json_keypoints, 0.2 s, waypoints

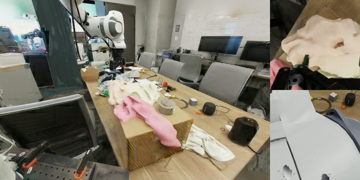R 632 -85 394, -2 0 -100, 97 -22 -2, 89. Camera -33 -338 643, 87 19 -45, 21 -98 1
{"arm": {"points": [634.4, -85.1, 513.7, 578.2, -72.7, 395.0, 684.9, -97.2, 392.4]}}

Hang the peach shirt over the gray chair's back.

{"arm": {"points": [644.7, -87.7, 460.6, 590.9, -75.6, 340.8, 697.6, -100.1, 340.4]}}
